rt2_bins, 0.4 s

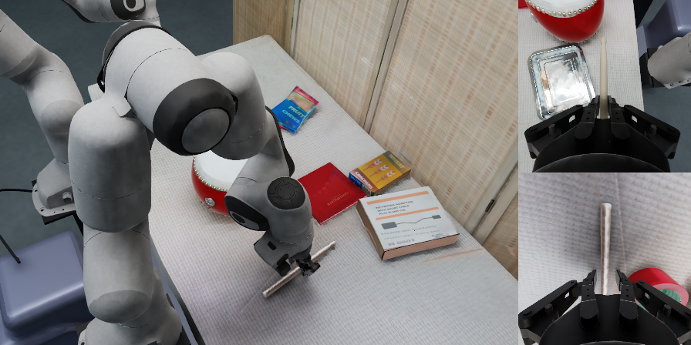R 376 -279 30, 20 4 -98, -19 98 1, 36. L 275 372 162, -10 -37 -92, -99 8 7, 14. Camera -10 -750 1006, 34 59 -73, 87 -49 1

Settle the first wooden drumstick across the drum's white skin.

0 128 128 128 128 128 128 159 128 128 128 128 128 128 255
